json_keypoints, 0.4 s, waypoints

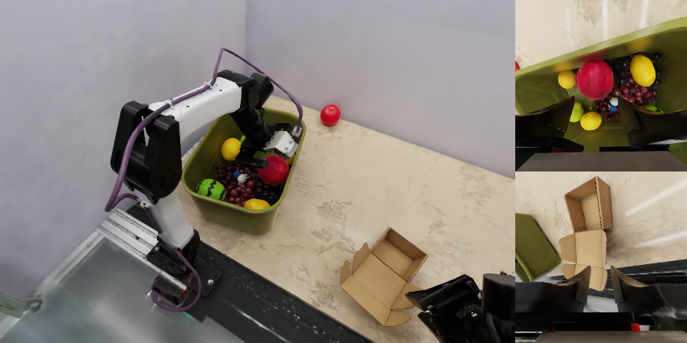R 154 -203 140, 56 23 -80, -38 -79 -49, 42. L 323 247 160, 15 -46 -88, -98 4 -19, 83. Camera -133 13 741, 55 31 -78, 50 -87 1
{"right": {"points": [86.4, -231.1, 235.0, 165.2, -178.8, 154.9, 141.8, -227.7, 124.2]}, "left": {"points": [304.5, 302.0, 265.6, 272.2, 248.9, 150.8, 373.0, 245.2, 170.1]}}

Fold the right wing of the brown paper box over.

{"right": {"points": [102.1, -226.1, 211.2, 178.4, -177.3, 127.9, 157.6, -220.3, 101.5]}, "left": {"points": [313.8, 282.8, 231.7, 281.8, 230.3, 116.3, 383.4, 226.5, 136.5]}}
